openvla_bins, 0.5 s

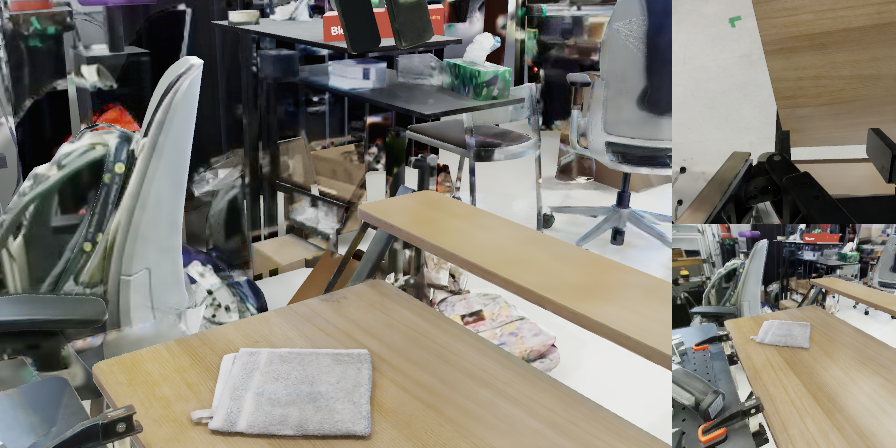R 29 -113 433, 27 92 29, -41 -16 90, 59. Camera 480, 0 -93 -35

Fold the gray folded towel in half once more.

103 191 209 165 143 156 97
